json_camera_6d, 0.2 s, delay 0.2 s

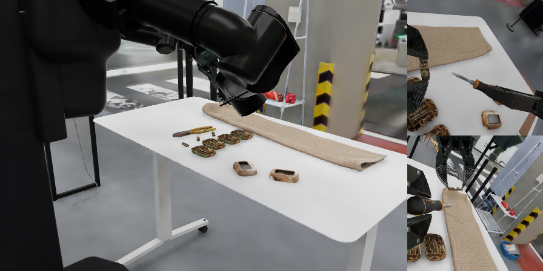R 106 -132 1260, 9 0 100, 60 80 -6, 26. L 98 -180 1384, 60 74 -31, -80 57 -20, 33. Camera 500, 0 -94 -35
{"right": {"position": [0.106, -0.132, 1.260], "rotation": [0.795, -0.602, -0.073, 0.599, 0.798, -0.057], "gripper": 0.026}, "left": {"position": [0.098, -0.180, 1.384], "rotation": [-0.029, -0.364, -0.931, -0.796, 0.571, -0.198], "gripper": 0.033}}

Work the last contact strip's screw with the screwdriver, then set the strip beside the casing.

{"right": {"position": [0.124, -0.086, 1.276], "rotation": [0.655, -0.739, -0.159, 0.694, 0.671, -0.261], "gripper": 0.000}, "left": {"position": [0.090, -0.146, 1.408], "rotation": [0.245, -0.413, -0.877, -0.723, 0.524, -0.449], "gripper": 0.022}}
